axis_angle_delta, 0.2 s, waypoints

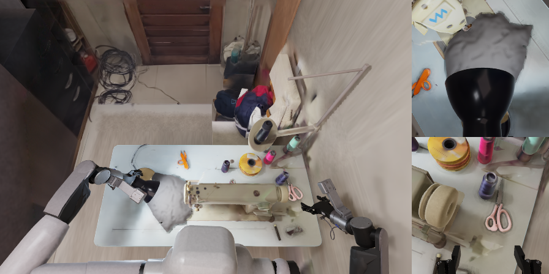R 261 -439 233, 54 17 -83, 35 -94 3, 70. L 351 316 221, 18 -25 -95, -80 53 -29, 70. Camera 38 15 1215, 48 -1 -88, 0 -100 1

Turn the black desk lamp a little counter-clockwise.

left position: -0.1 -0.3 -0.1; rotation: -0.89 -0.25 -0.39 0.3
